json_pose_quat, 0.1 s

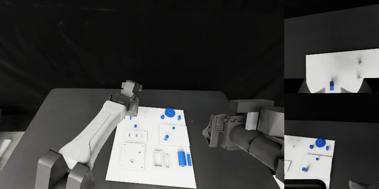R 333 -250 233, 75 1 -66, 2 -100 0, 73. L 515 53 65, 53 -11 -84, -20 -98 1, 31. Camera 187 33 632, 63 -6 -77, -5 -100 4
{"right": {"position": [0.333, -0.250, 0.233], "rotation": [0.004, -0.912, -0.008, -0.411], "gripper": 0.073}, "left": {"position": [0.515, 0.053, 0.065], "rotation": [0.031, 0.955, -0.096, 0.280], "gripper": 0.031}}

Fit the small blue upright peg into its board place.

{"right": {"position": [0.333, -0.250, 0.232], "rotation": [0.004, -0.912, -0.008, -0.410]}, "left": {"position": [0.515, 0.055, 0.034], "rotation": [0.027, 0.961, -0.097, 0.258]}}
